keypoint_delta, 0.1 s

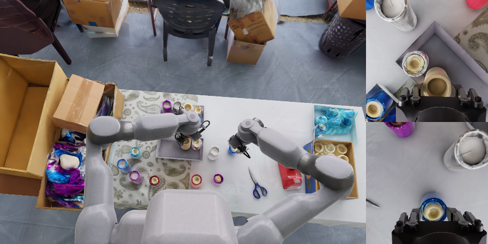R 284 1279 345, -1 100 0, -65 0 76, 48. L 28 1255 377, 0 100 0, -76 0 -65, 55. Camera 1326, 1 93 36, 100 -1 0

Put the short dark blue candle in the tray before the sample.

R498494501487500514514500484 L500502500489500490510500509
